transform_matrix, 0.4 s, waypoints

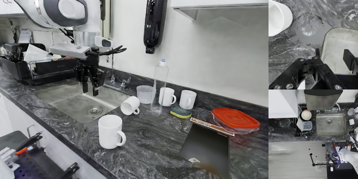R 337 -57 289, 0 -1 -100, -11 99 -1, 44. Camera 7 -455 503, 80 48 -36, 54 -84 8
matrix: -0.994 -0.109 0.003 0.337 -0.109 0.994 -0.009 -0.057 -0.002 -0.010 -1.000 0.289; gripper: 0.044

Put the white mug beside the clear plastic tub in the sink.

matrix: -0.988 -0.158 0.004 0.290 -0.158 0.988 0.004 -0.163 -0.005 0.003 -1.000 0.272
